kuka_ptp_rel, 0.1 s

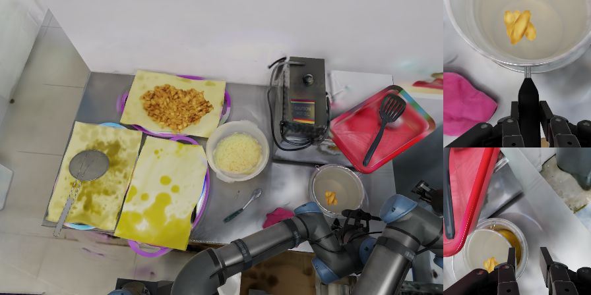R joints -120 -86 -93 -70 100 8, 429 -629 401, 40 -3 -92, -56 -80 -21, 27. L joints -152 -130 -63 -65 107 -56, 335 -455 176, 34 -3 -94, -8 -100 0, 24. Camera 164 -45 1307, 37 4 -93, 10 -100 0

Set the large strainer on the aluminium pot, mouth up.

R: GRIP(26.5)
L: PTP_REL {A1 0.07, A2 -0.80, A3 0.75, A4 0.06, A5 -0.01, A6 0.08}
L: GRIP(0.0)
